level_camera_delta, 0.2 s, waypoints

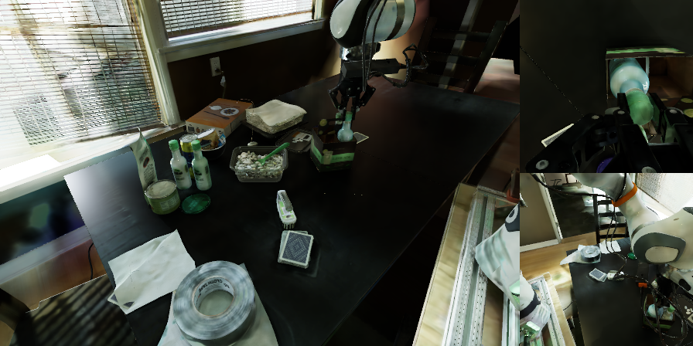R 257 347 756, 3 100 -2, -100 3 -7, 26. Camera 531, -2 59 81, 100 4 0

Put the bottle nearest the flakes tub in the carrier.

R498512498502501503475
